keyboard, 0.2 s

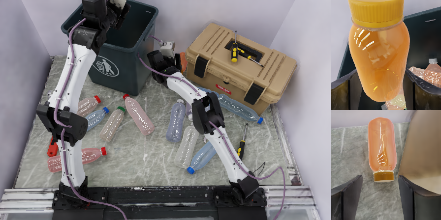R 72 873 782, 40 37 84, 91 -30 -30, 56. L -173 536 743, 17 17 97, 87 45 -23, 56. Camera 957, 2 85 52, 100 -3 0

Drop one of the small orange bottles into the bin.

R> d3 f6 w1 L> s1 i1 z32
